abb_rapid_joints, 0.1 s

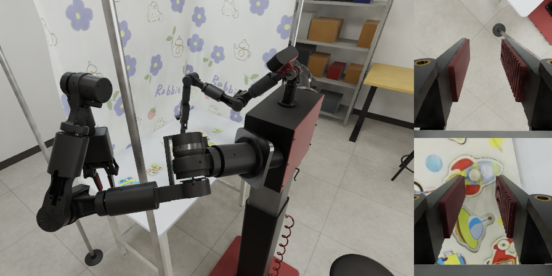R joints -42 87 109 -64 9 103 -38, 616 -191 41, 9 10 -99, 75 -66 0, 31. L joints 35 32 -99 -112 -108 142 -30, 303 529 341, 3 -2 -100, -71 -71 -1, 31. Camera -304 806 931, 49 -67 -56, -81 -59 0
T_ROB_R: MoveAbsJ [-42.3,87.4,109.4,-64.3,8.9,102.6,-38.2], vmax, fine, tool0;
T_ROB_R: g_MoveTo 30.6;
T_ROB_L: MoveAbsJ [34.7,32.0,-98.9,-112.1,-107.6,141.9,-29.9], vmax, fine, tool0;
T_ROB_L: g_MoveTo 31.4;

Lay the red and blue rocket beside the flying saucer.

T_ROB_R: MoveAbsJ [-41.4,87.7,108.7,-63.2,9.3,101.7,-38.1], vmax, fine, tool0;
T_ROB_R: g_MoveTo 32.1;
T_ROB_L: g_MoveTo 32.5;
